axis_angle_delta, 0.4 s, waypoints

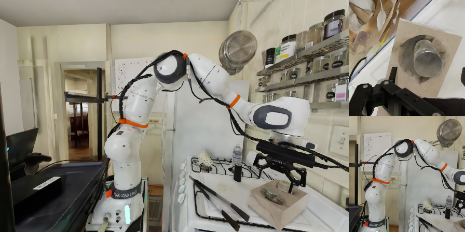R 580 -182 190, -3 7 -100, -46 89 7, 87. Camera 84 -505 483, 22 97 -8, 97 -22 5

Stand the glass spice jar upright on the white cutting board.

position: -0.2 0.5 -3.3; rotation: 0.77 0.64 0.04 4.4
